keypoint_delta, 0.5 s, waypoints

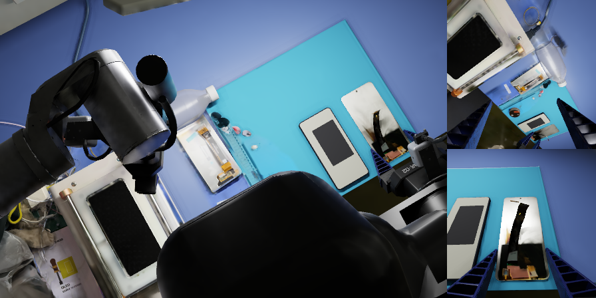R 324 1149 198, -41 57 71, 87 0 50, 74. L -107 941 159, 0 100 0, 4 0 100, 100. Camera 1163, 0 99 16, 100 0 0

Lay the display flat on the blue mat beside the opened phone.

R506456488494501499508501505 L500500500500500505500500496
